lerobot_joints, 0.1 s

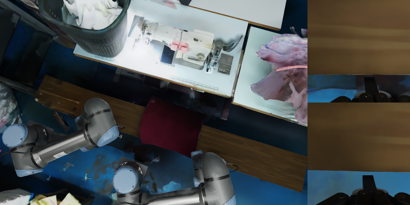R joints -147 -166 -104 13 99 -63, 228 -823 412, 24 -11 -96, 9 -99 14, 0. L joints -137 -172 -125 41 96 -53, 197 -81 413, 24 -11 -96, 9 -99 14, 0. Camera 170 -370 2155, 19 7 -98, 36 -93 0
{"right_j1.pos": -147.2, "right_j2.pos": -166.0, "right_j3.pos": -103.6, "right_j4.pos": 12.6, "right_j5.pos": 98.5, "right_j6.pos": -63.4, "right_grip.pos": 0, "left_j1.pos": -137.0, "left_j2.pos": -171.8, "left_j3.pos": -124.8, "left_j4.pos": 40.9, "left_j5.pos": 95.9, "left_j6.pos": -53.0, "left_grip.pos": 0}

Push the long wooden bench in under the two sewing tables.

{"right_j1.pos": -147.5, "right_j2.pos": -165.9, "right_j3.pos": -103.6, "right_j4.pos": 12.6, "right_j5.pos": 98.6, "right_j6.pos": -63.5, "right_grip.pos": 0, "left_j1.pos": -137.1, "left_j2.pos": -171.9, "left_j3.pos": -124.9, "left_j4.pos": 40.9, "left_j5.pos": 96.0, "left_j6.pos": -53.0, "left_grip.pos": 0}
